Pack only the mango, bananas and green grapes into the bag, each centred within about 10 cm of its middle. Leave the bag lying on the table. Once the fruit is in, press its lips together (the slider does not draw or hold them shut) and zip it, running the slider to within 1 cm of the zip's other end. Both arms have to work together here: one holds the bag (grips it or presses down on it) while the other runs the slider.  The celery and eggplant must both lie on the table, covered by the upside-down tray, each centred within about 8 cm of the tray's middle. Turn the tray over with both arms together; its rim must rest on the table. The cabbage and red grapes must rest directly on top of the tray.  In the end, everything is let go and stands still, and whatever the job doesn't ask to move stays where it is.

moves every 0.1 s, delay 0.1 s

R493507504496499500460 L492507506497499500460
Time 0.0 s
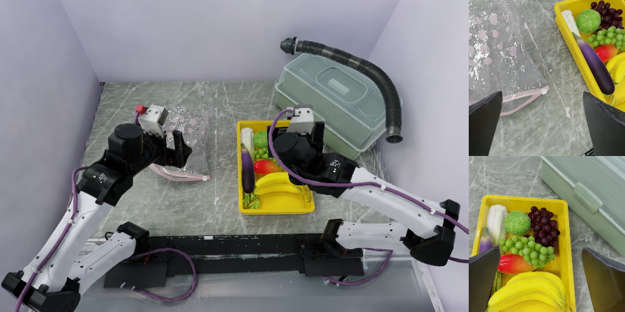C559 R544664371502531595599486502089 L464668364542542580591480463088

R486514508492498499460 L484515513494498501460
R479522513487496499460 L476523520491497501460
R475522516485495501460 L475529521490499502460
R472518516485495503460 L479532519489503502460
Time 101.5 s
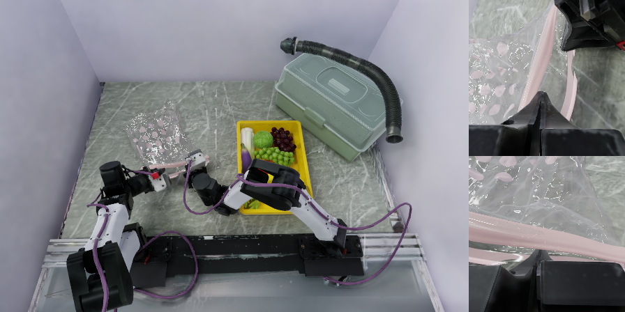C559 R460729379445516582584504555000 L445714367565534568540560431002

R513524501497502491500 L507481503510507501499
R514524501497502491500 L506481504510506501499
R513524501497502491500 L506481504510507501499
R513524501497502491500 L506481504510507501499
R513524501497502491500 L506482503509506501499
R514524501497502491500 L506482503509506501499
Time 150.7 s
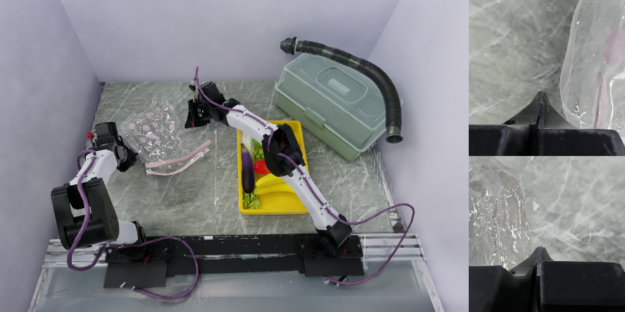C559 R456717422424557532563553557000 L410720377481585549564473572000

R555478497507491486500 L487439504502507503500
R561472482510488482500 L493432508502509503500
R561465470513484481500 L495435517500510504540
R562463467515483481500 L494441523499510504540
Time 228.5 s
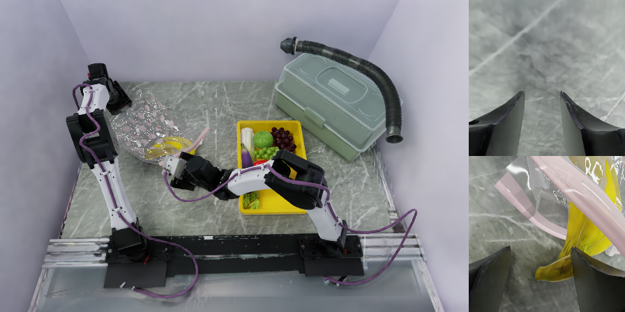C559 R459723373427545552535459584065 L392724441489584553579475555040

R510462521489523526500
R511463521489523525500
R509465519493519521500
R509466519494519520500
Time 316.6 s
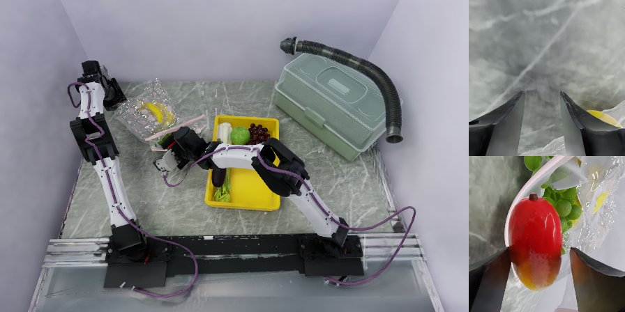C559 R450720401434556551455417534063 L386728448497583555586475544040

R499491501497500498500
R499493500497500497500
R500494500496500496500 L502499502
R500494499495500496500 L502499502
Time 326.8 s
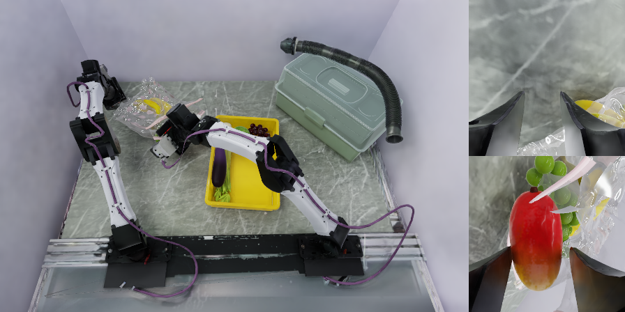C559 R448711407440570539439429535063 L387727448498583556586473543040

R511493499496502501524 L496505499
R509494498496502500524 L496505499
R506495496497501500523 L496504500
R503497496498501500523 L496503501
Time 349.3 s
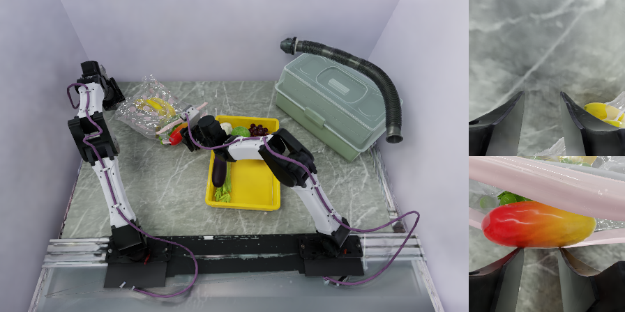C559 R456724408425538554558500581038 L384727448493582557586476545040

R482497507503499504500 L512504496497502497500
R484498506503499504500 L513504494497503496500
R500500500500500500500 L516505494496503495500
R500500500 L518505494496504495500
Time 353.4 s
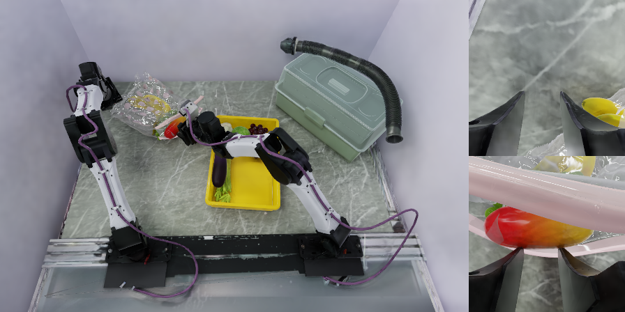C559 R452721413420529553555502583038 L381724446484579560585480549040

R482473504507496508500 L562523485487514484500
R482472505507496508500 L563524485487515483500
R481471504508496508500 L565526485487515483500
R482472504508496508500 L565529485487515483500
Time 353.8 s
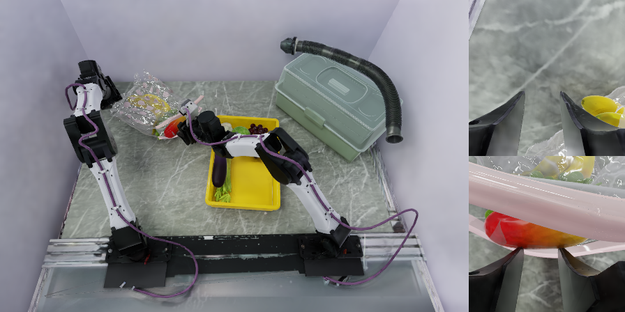C559 R452721414420528553555502583038 L381722446484579559585480549039

R482472503507496508500 L565530485487515483500
R482472503507496508500 L564530485487515483500
R482472503507496508500 L564530485487515483500
R482472502507496508500 L564530485487515483500
R482472502507496508500 L564530485487515483500
R482473502507496508500 L564530485487515483500
R482473502507496508500 L564530485487515483500
R482472502507496508500 L564530485487515483500
R482472502507496508500 L564530485487515483500
R482472502507496508500 L564530485487515483500
R482472502507496508500 L564531485487515483500
R482473502507496508500 L564531485487515483500
R500500500500500500500 L500500500500500500500
hold
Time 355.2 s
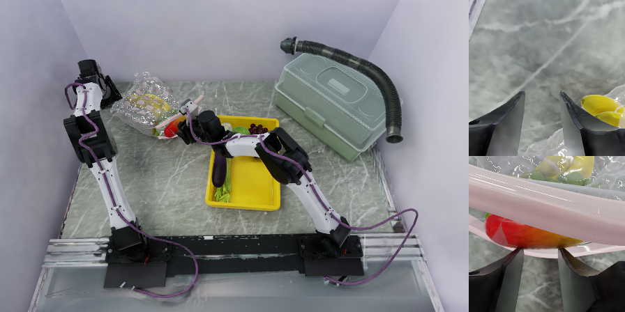C559 R451720414420528553555502583038 L381722446484579559585480549039

R500499499 L502501501
R500501499 L504502501
R500501498 L504501501
L504501501
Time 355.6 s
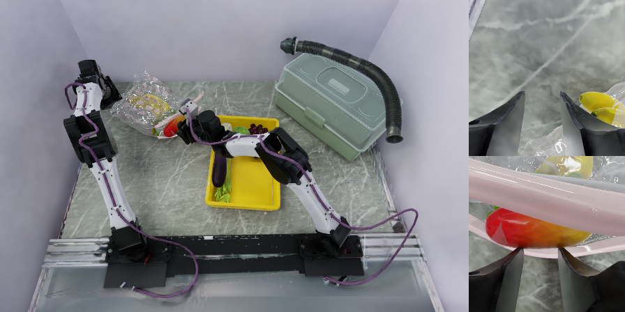C559 R451720414419527553555502583038 L381722446484580559585480550039

R501499498500499500500 L504503502
R502497499501498500500 L504504503500501500500
R503495499 L504506504500501501500
R502493498502497500500 L503507505
R501491497502496501500 L503509506500501502500
R501489498503496502500 L504510506500501503500
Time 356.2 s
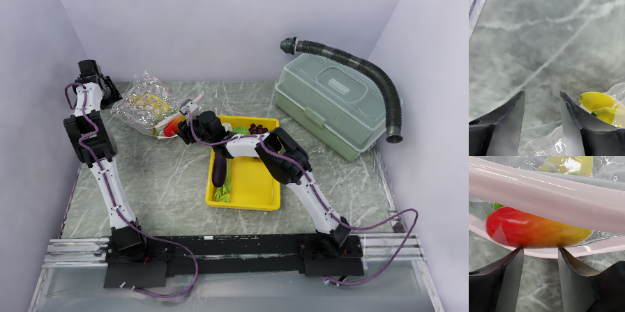C559 R451720414419525553555502584038 L381722446484580559585480550039

R501486498503497503500 L503510506500501503500
R500484498504497504500 L503510506
R499482499505498504500 L504510506
R498480500505498505500 L503510506
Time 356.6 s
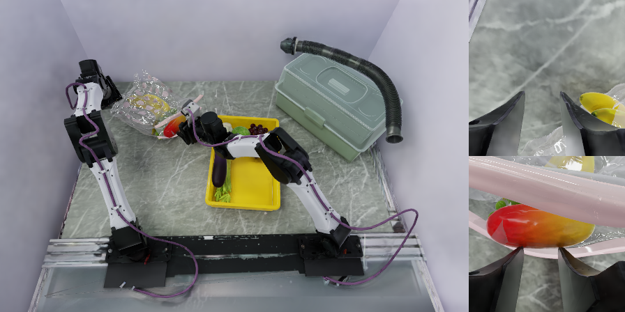C559 R452720413417523552553502585038 L382722446483579558585481550039

R497479501505498505500 L503510506
R496477502506499506500 L502510505
R494476503506499507500 L502510504
R493475503507499508500 L501510502
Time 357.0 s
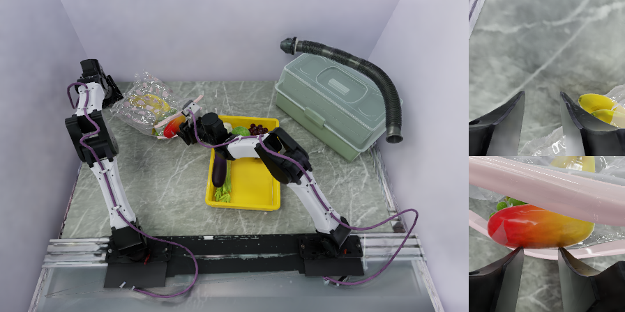C559 R451719413417520552553501585038 L382722447482578559585482549039

R492476504507499508500 L501509500
R491478504506499508500 L500508498
R491482504505499507500 L501507497
R490486504504499506500 L501506496
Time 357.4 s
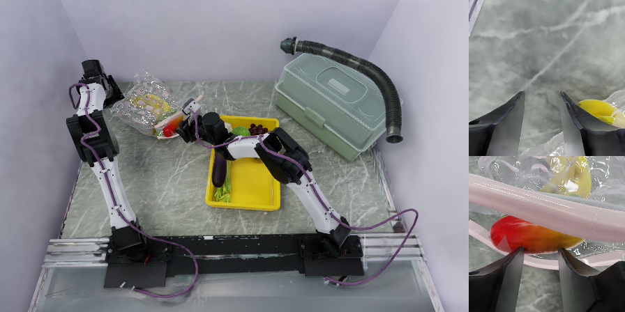C559 R450716414416515552553501585038 L382723448482578560585482549039

R489486505504499505500 L501505496
R488484506505499506500 L501504496
R487483507505499506500 L501504496
R486483507505499506500 L502504495497500499500
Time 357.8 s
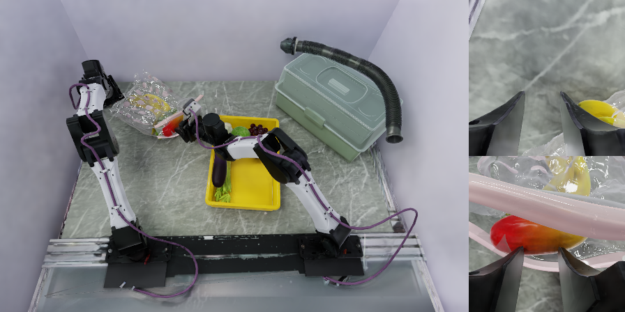C559 R450716415416512553553501585038 L381723449481577561585483549039

R485483507505499505500 L503505495497501498500
R484483506504499505500 L504505495497501498500
R484483505504499505500 L506505494497501497500
R483483504504499505500 L507506494496502496500
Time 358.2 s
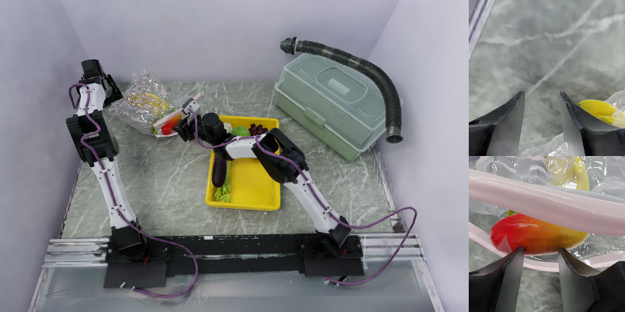C559 R448716417416510553554501584038 L380723449479576561585484550039

R485483503504499505500 L509506493496502496500
R486483501504498505500 L510506493496502495500
R487483500503498504500 L511507492496502495500
R488483499503498504500 L511507492496502495500
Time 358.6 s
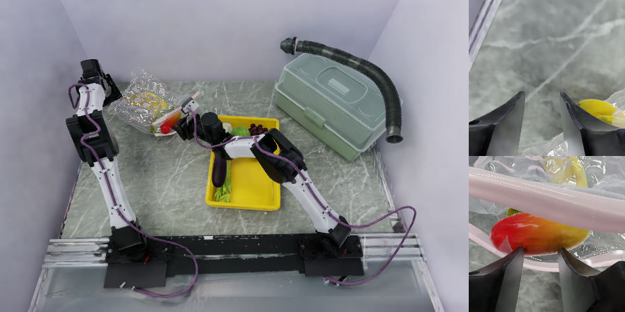C559 R448716418416509554554501584038 L379723450478576562585484550039

R488483499503498504500 L512507492496502495500
R488483499503498504500 L512507491495502495500
R488483499503498504500 L512507491495502495500
R488483499503498504500 L512507492495502495500
R488483498503498504500 L512507491495502495500
R487484496503499504500 L512507490495502495500
R487483493503500504500 L513507489494502495500
R487484489503501504500 L514507487493501495500
R486483482503502504500 L515508485492500495500
R485484477503503504500 L516508483490500495500
R485484471503503503500 L517508480489499495500
R485485466502503502500 L518509477487498495500
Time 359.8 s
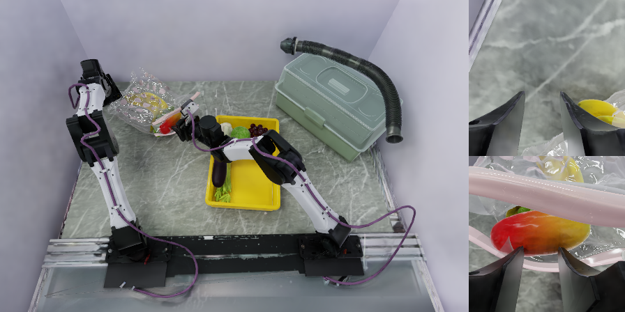C559 R447716416419506559559500581038 L379722449477576561585485550039

R484483461501503502500 L520510474486498494500
R486475463502505503500 L520510472485497494500
R489472466502507503500 L520509472485496494500
R491471469503508504500 L520508471485496495500
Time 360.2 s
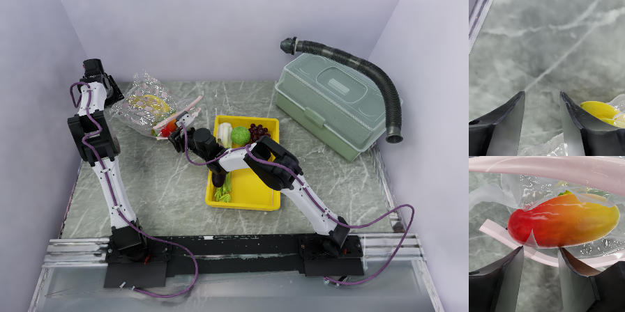C559 R444719406421509561561499579038 L381723447477580556584487552039

R491470469503509504500 L518507470484495495500
R491469468503509505500 L517507469484495496500
R492469468503509505500 L516507467483494496500
R493468469503509505500 L514508468485494497500
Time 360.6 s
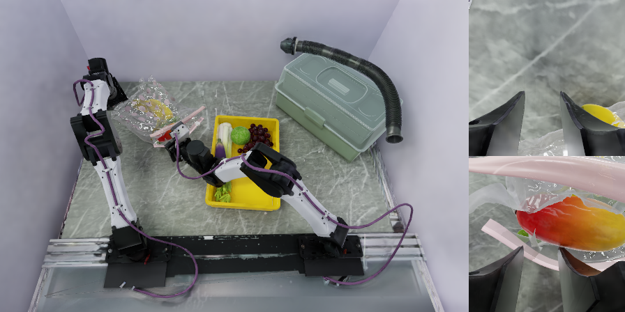C559 R442720395426510567567498574038 L387724443478585548583490555039

R494466473504510505500 L510506469485493497500
R496465477504510505500 L506505469486493498500
R496465480504510506500 L504504470487492499500
R498464482505509506500 L504503472488492499500
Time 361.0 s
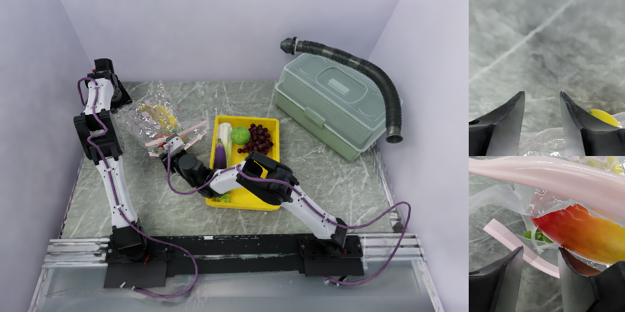C559 R440720386431509571572497570038 L391726438480589540581493558040

R499465489504508506500 L501501476490493500500
R499464490504507506500 L501500478491494500500
R499464492504506506500 L499499479492494500500
R499465494504506506500 L498498482493495500500
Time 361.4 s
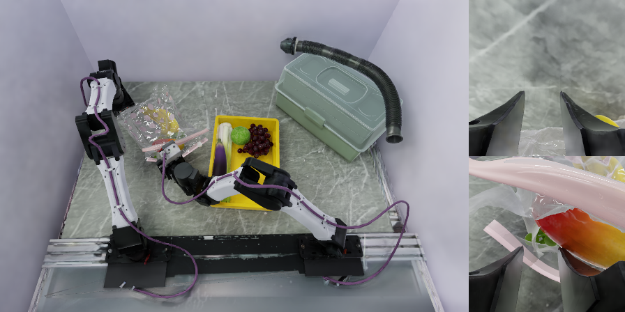C559 R440720382434508574574497567038 L393727435480592535580495560040

R498464493505505506500 L498497482493495501500
R497464493505504507500 L498497483493495501500
R497465494505503507500 L498496483494495501500
R496465493505501507500 L499497484494495501500
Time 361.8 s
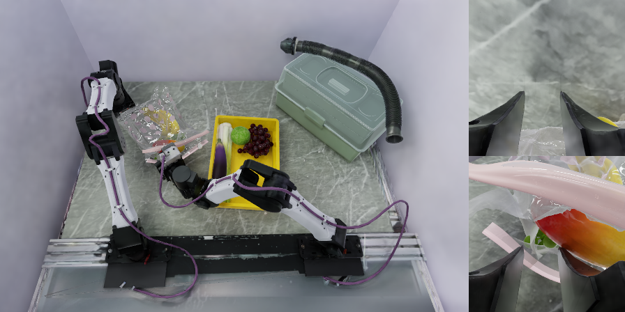C559 R440719381437507578578497563038 L393727434479592532579497561040

R494465493506500507500 L499497484494496500500
R494465494506499506500 L499497484494496500500
R493466495506498506500 L499497484494497500500
R493466496506497507500 L499497485494497500500
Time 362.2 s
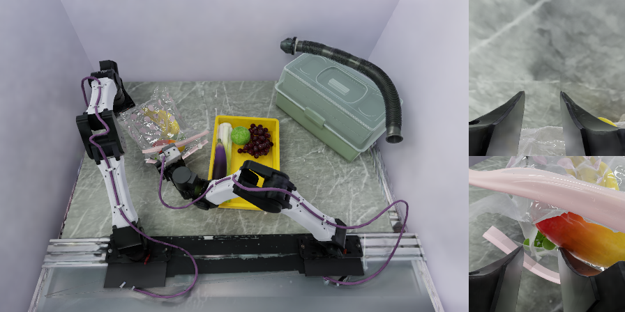C559 R440718381438505578578497562038 L393727434478592531578497562040

R493466496506497507500 L499497485494497500500
R494467497506497507500 L499497485494497500500
R493467498506497507500 L499497486495497500500
R493468498506496507500 L499497486495497500500
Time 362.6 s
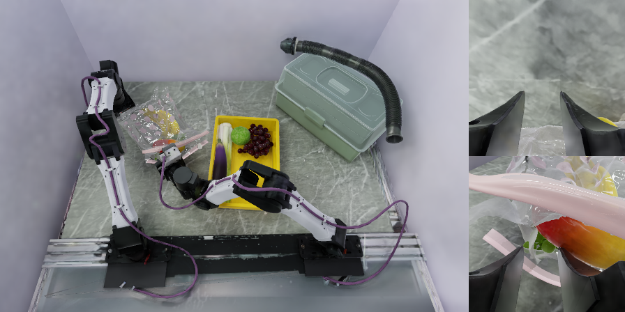C559 R440717381438503578578497562038 L393727433478593530578498563040

R493468498505496506500 L499497487495497500500
R493469498505496506500 L499497488496498500500
R493470498505496506500 L499497489496499500500
R493471498505496506500 L499498490497499500500
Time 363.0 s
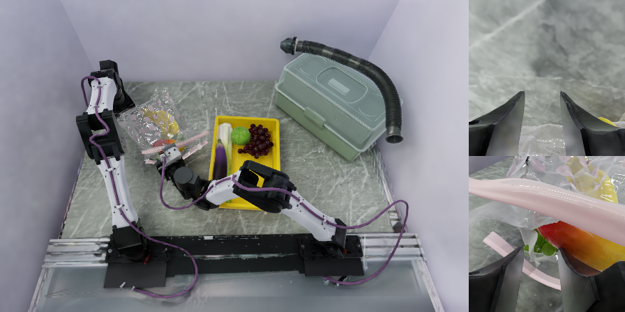C559 R440716381437502578578497563038 L393727432478593529577498564040

R493471498505497506500 L499498490497499500500
R494473498504497505500 L499498491497499500500
R496476499503499504500 L499497492
R499481501502500503500 L498496497
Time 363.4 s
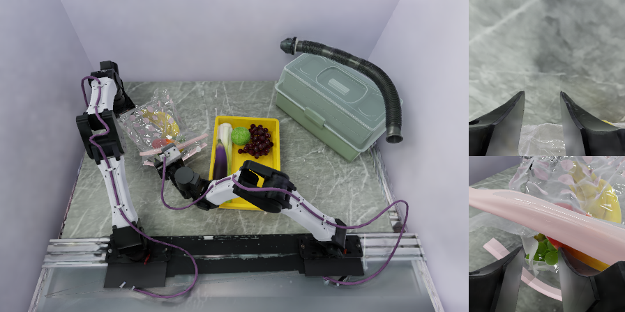C559 R439713380435498576576498565038 L394727430478594526577500564040

R499484501 L497496500
R500487502 L497495501
R500489501 L497495502
R500490501 L498495502
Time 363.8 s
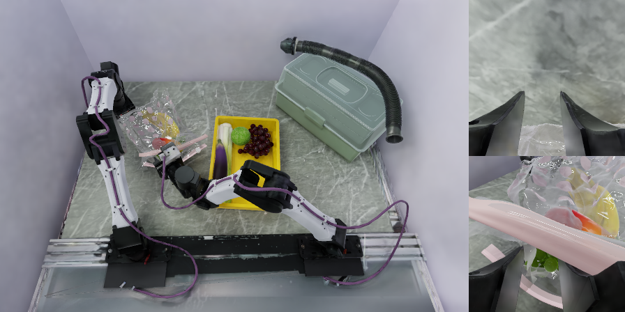C559 R439712380434497575576498566038 L394728429478595524577501564040

R499491501 L498494503
R499494501 L498494503
R499497501 L498493504
R499498501 L498493504
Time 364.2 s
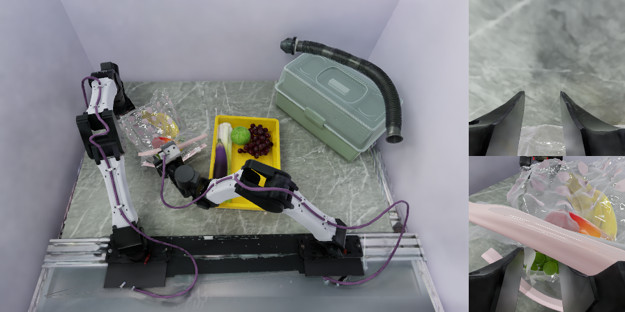C559 R439709380435496576576498565038 L394728429478595524577502564040

L498494504
L498494504
L498494504
L498494504
L498494504
L499495504
L499496504
L499498503
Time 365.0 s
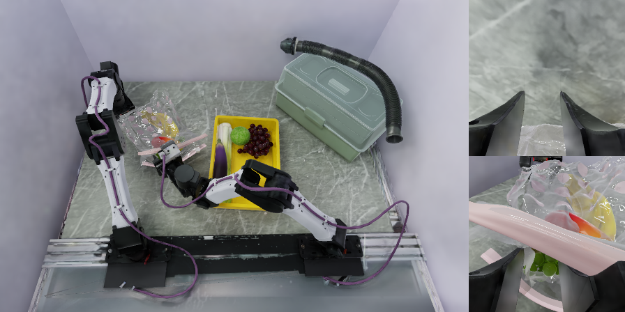C559 R438709380435495576576499565038 L394727429478594525577501564040

L499499502
L499499502
R500502499 L500499502
L500499502
L496485506503500502500
L492471511506500504500
L493471511506500504500
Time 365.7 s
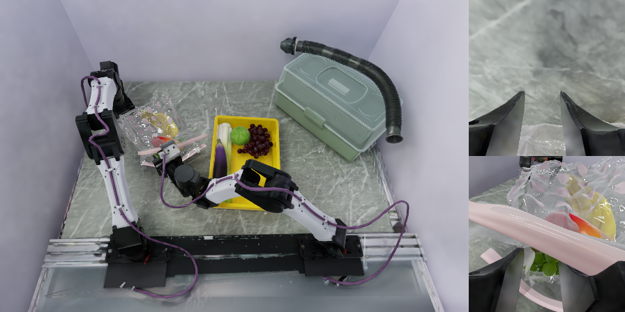C559 R438708380435495576576499565038 L394725429478594526577501564040

R501502500 L494463509507501505460
R502506500 L494459507508501507460
R502510500499500497500 L493455508509502508474
R497511502499500497500 L493444508512502510500
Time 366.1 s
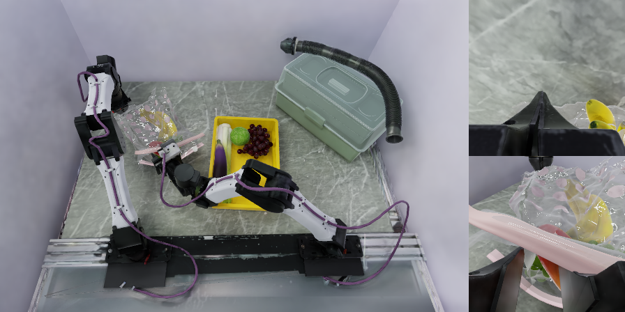C559 R438706380435493576576500565038 L394717429476593528577500564000

R493511504499500497500 L495439508513503510500
R490510505499500497500 L497444506512503510500
R486514507499501496500 L503450500512504507500
R483523508498501494500 L508456494513503504500
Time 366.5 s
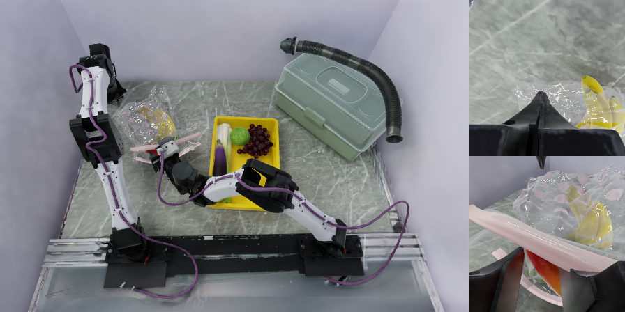C559 R436702381435490576576502565038 L394703429473589536578499563000

R482533510497501492500 L515471485513502495500
R482543511497501490500 L520479485515501487500
R483549511496502489500 L525488488517500480500
R483548512496502489500 L528495491518499476500
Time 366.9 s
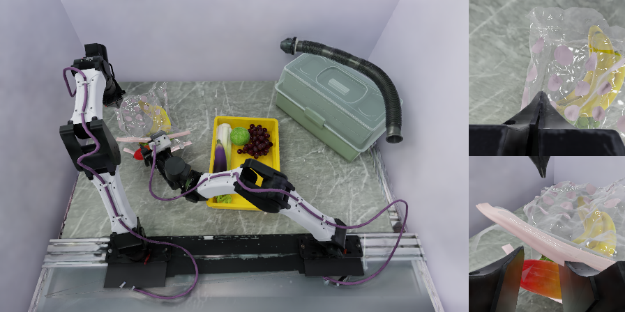C559 R429697383436487576576504565038 L401694417480589542579489560000

R498546501495502488500 L522502496516498479500
R513544490493502487500 L518504502515498482500
R526543478492502487500 L512509512514499489500
R534536471491501487500 L508515516512499493500
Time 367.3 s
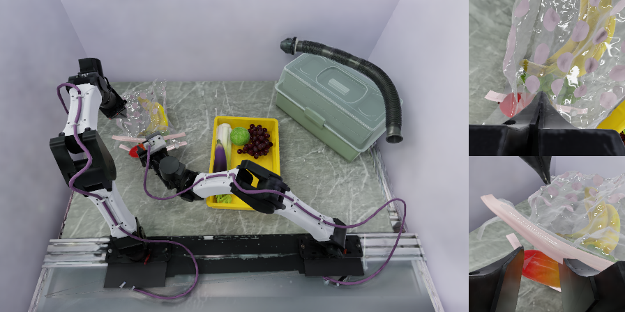C559 R429705383435494576576500565038 L408697410495588548573471561000

R534519465492501491500 L502511519510499497500
R532509462492501493500 L498504520509499499500
R536512469491501492462 L496496521510499500500
R542521477488502489462 L496495520509500500500
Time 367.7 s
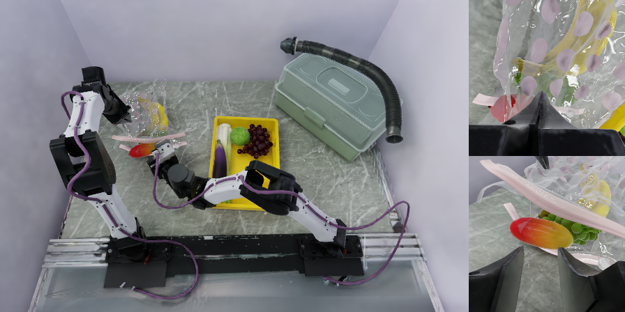C559 R437703375434500575575500566032 L410701410497587549572468561000

R549530491485503485475 L497496517507500500500
R553534500483503482500 L497496516507500500500
R543535504485502483500 L496497514506499500500
R542539512485502483500 L497503512505499500500
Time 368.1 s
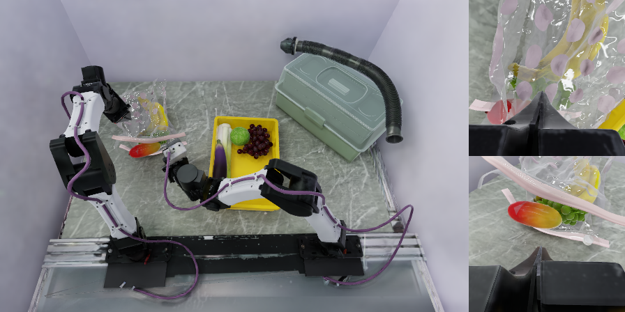C559 R448700371435510575576502565000 L409700412497585552572465560000

R541543516485501483500 L497509508
R541549518485500482500 L498515503
R539547519486500482500 L499517500
R532541516488499485500 L499515500
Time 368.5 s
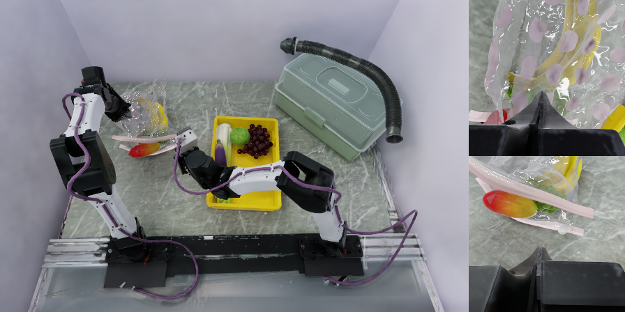C559 R459701379438523575577502564000 L409702414497583556572463559000

R527539510489499486500 L499513501
R523537505490499488500 L499512501
R520535503491499489500 L499512500
R519532502492499490500 L499513500
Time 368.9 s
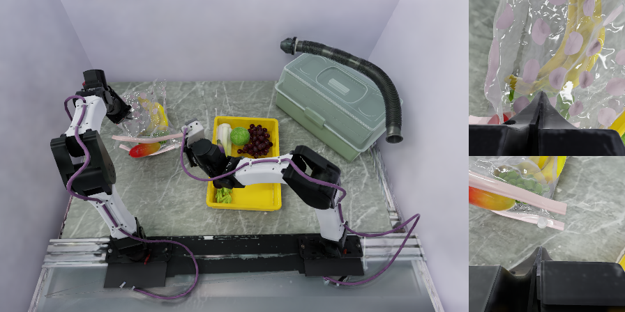C559 R463704384438530573577501564000 L409704414497582557572463558000

R518530502492500491500 L499512499
R516528500493500491500 L499511499
R514527498494501492500 L499513499
R511526497495501493500 L499515498
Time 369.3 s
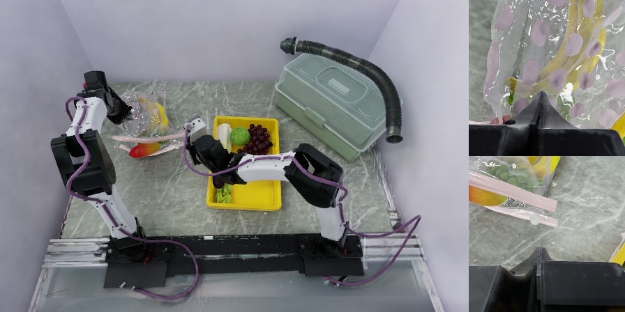C559 R465705386439534571576501565000 L409705415497582557572462558000

R510525497496501493500 L499517498
R510524497496501494500 L500517498497500500500
R510525497496501494500 L499514498497500500500
R510524497496501494500 L499512498497500500500
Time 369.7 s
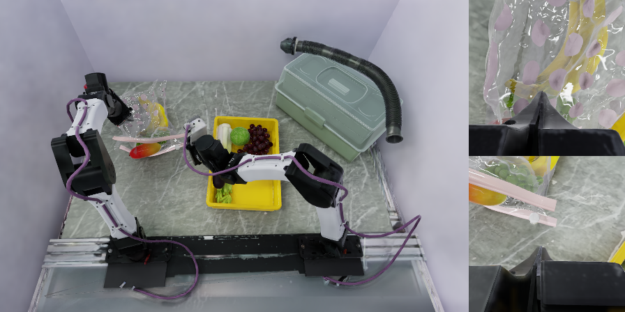C559 R465706385439534571576501565000 L409706415497582558572462558000

R509522497496501494500 L499511498497500500500
R506516499497501496500 L500512498497500500500
R503510500 L499512498496500500500
R501507500 L499511498497500500500
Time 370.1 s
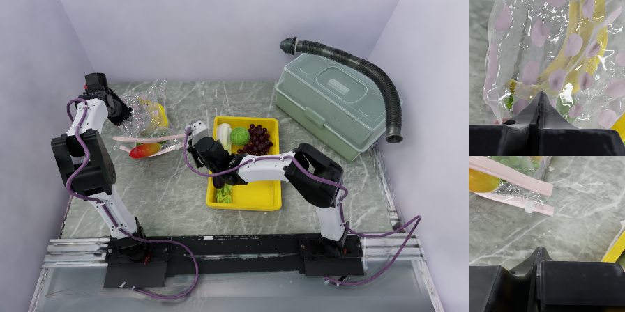C559 R468710385441539570576500565000 L409707415497582558572462558000

R501506500 L499510498497500500500
R500506500 L499507498
R500505501 L499504498
R500504501 L499503498
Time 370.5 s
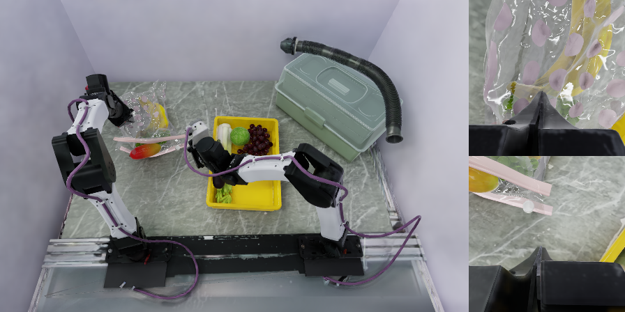C559 R468710384441540570577500564000 L409709414497583556572463559000

R499503501 L499502498
R499502501 L500501498
hold
R499498501
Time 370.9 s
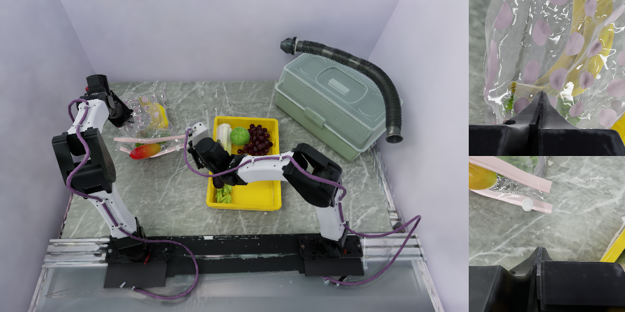C559 R468712384441541570576499564000 L409709414497583556572463559000

R499497501
R499497501
R499497501
R499497501
R499497501
R499497501
R499497501
R499497501
R499497501
R499497501
R499497501
R500497501
R499497501 L497493496501505501500
R500498500 L493487493501510502500
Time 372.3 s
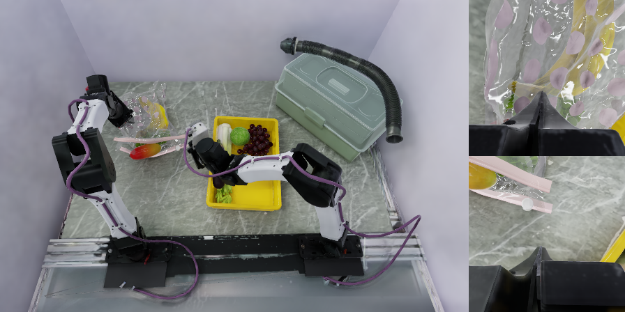C559 R468712384441540570577499564000 L409709414497583555572463559000

R500498500 L485484485503517504500
L479479481505522505500
L476479478508527506500
L476480475509530506500
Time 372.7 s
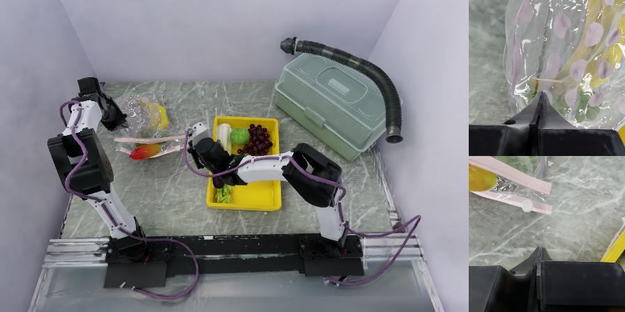C559 R468712385441540570577499564000 L402710408502585553580467550000

L478484474510532506500
L480488473510533506500
L484498476509531505500
L489504480509529504500
